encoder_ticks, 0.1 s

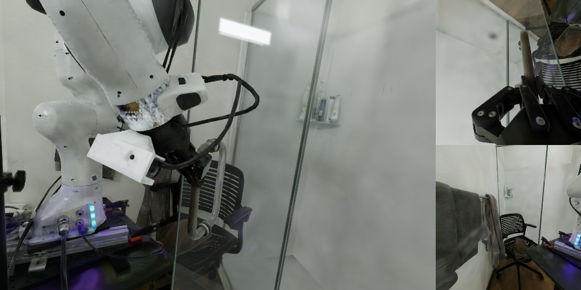R joints -67 -10 -31 -134 37 108 -123, 81 -440 407, 65 10 -75, -12 99 3, 20. Camera -206 -752 545, 73 66 -15, 68 -73 11
1281,1939,1693,520,2472,3280,650,20

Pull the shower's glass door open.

1271,1950,1680,536,2463,3288,631,55
